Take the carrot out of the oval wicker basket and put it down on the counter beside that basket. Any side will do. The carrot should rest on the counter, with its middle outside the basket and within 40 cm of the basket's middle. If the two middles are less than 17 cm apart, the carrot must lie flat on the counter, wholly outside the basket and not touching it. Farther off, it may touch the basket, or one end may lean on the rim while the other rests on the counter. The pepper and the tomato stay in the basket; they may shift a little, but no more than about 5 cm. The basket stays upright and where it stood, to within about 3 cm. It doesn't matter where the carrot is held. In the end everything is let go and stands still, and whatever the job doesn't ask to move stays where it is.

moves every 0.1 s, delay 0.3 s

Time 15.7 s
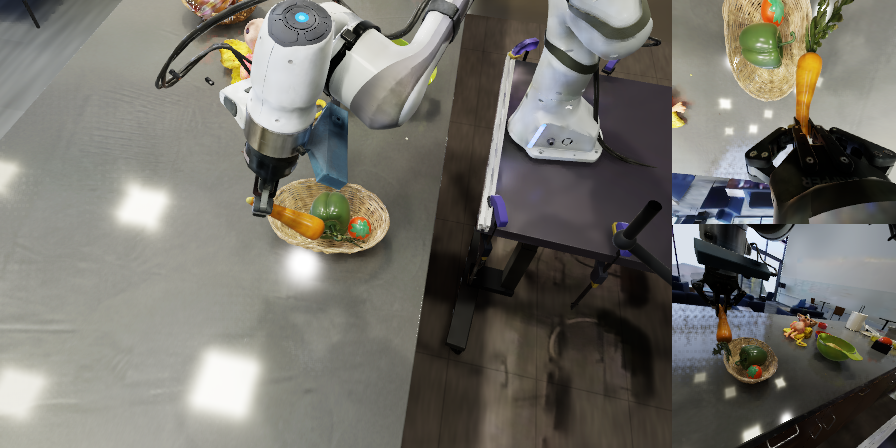C555 R470665372478597502496501400017e571575450

R498503498
R499502499
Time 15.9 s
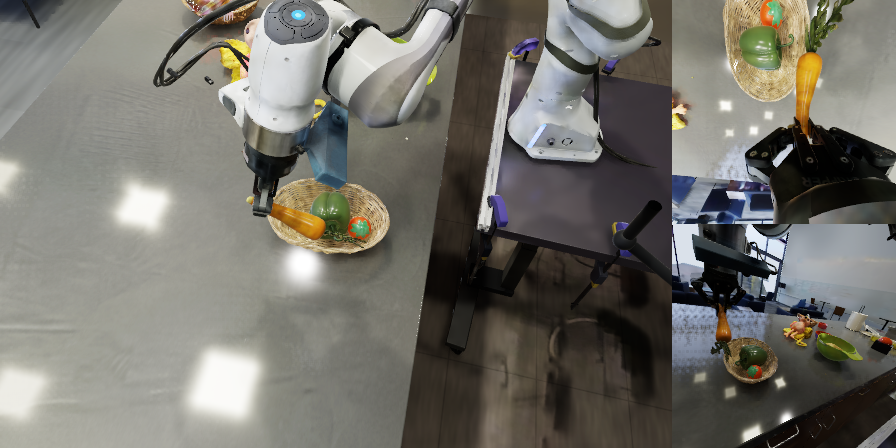C555 R470664372479598502496501400017e571575450

hold
hold
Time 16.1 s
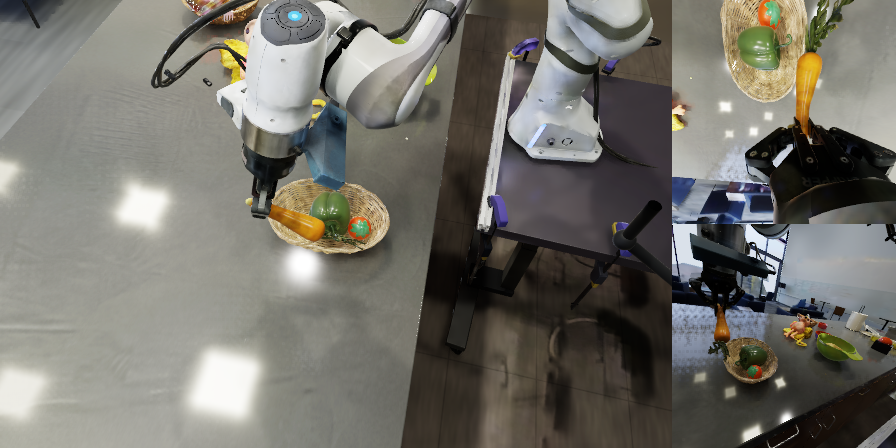C555 R470664371479598501495501400016e570576449

R501498501
R501498501
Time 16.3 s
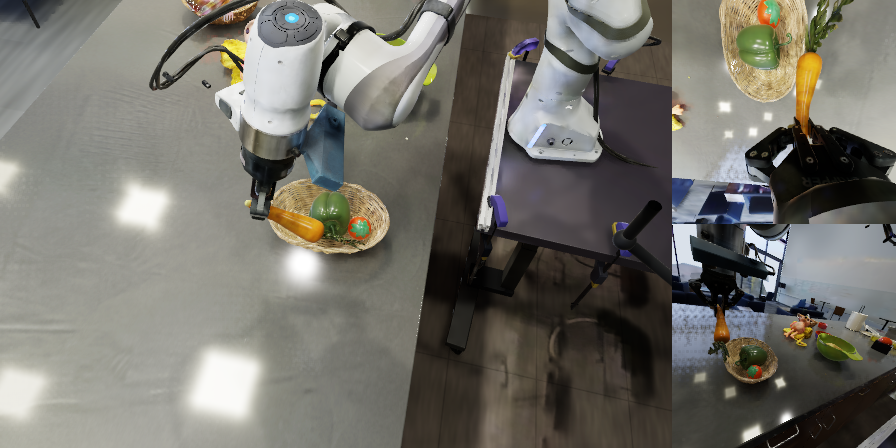C555 R469665371480598501496500400016e570577449

R501499501
R502499501
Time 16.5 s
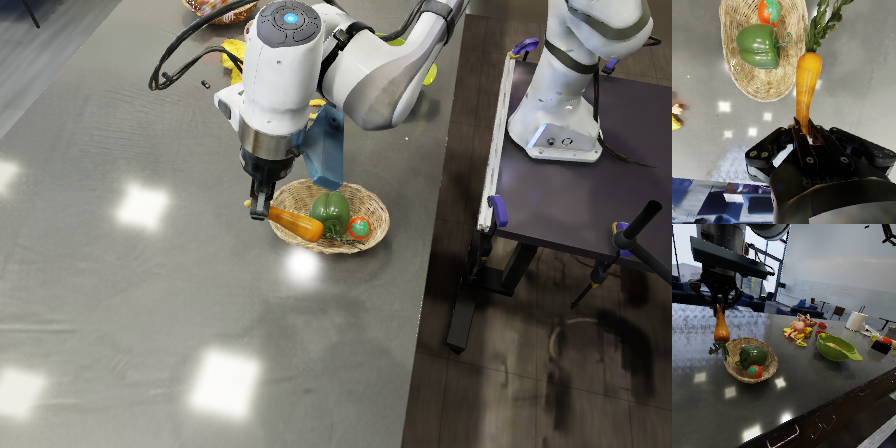C555 R469665371480598501497500400016e570577449

R502499501
R502499501
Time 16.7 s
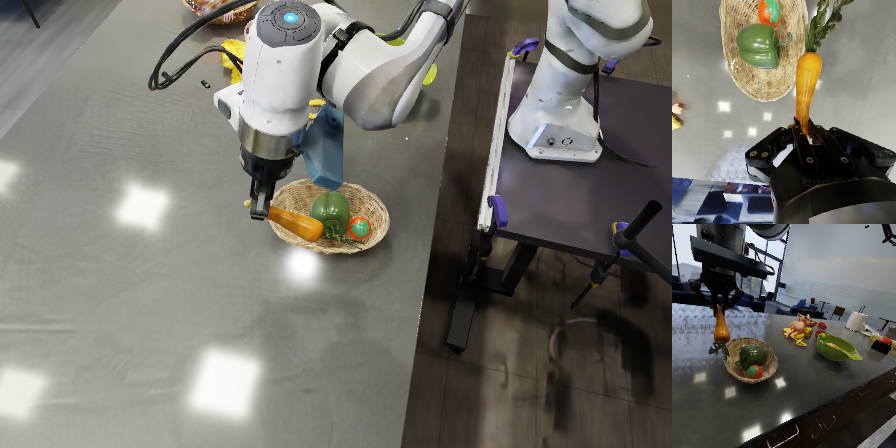C555 R469665371480598501497500400016e570577449

R502499501
R502499501
R501499501
R501499501
R501499502
R501499502
R509499489499504495490
R517499477497508490490
R523503462496513484490
R525509450495516481490
R521526447494518478490
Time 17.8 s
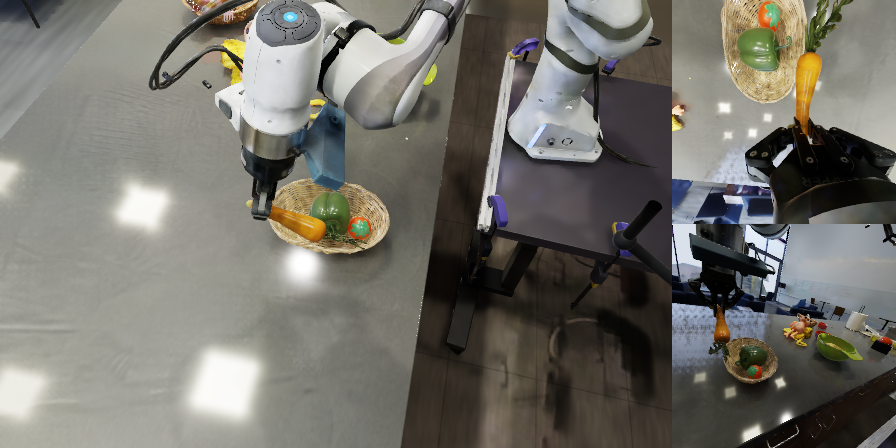C555 R470665370481598501496500400016e570577449

R515542449494519477490
R507557459494520476490
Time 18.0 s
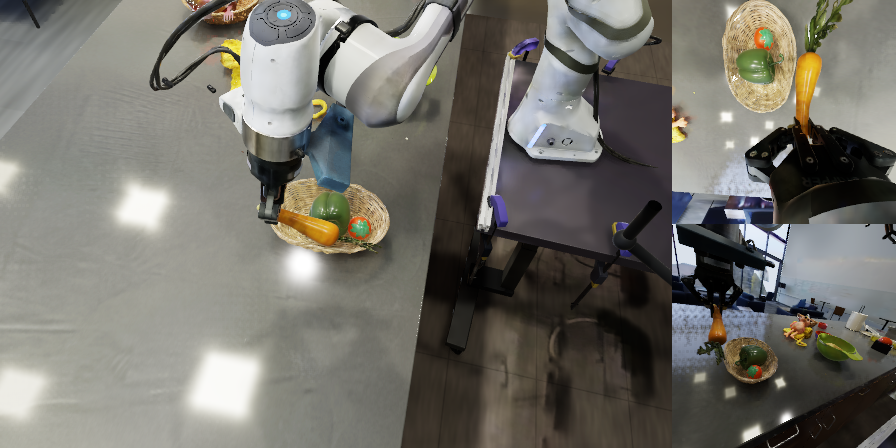C555 R475664368488599501492500400016e570577448

R500565467494521476490
R495570476495517482490
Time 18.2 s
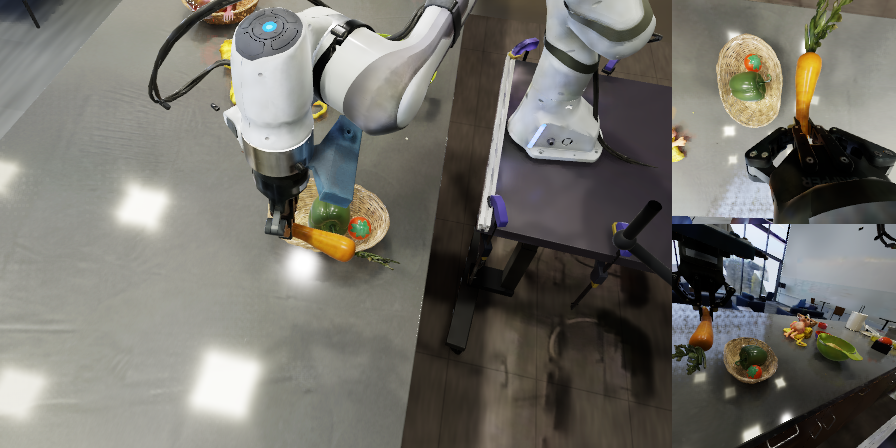C555 R483665359502600499483499401016e567583443

R492572482496513489490
R492562487498509495490
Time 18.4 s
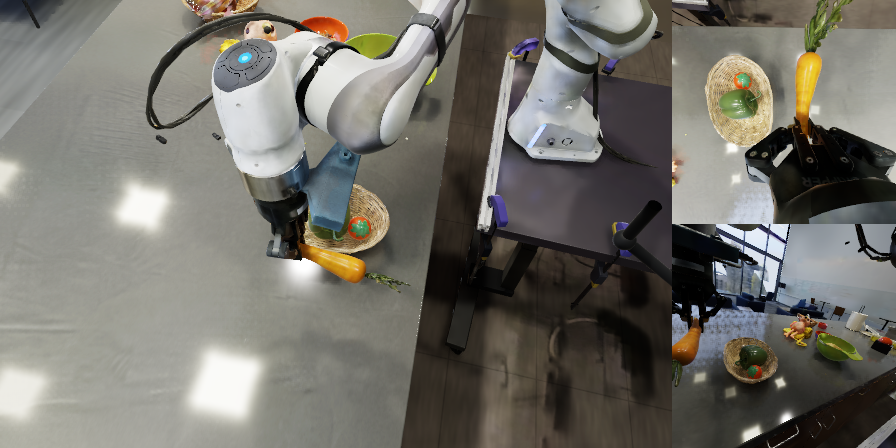C555 R486672354514599496475500403016e563591439

R492551488499507498490
R491536488499506501490
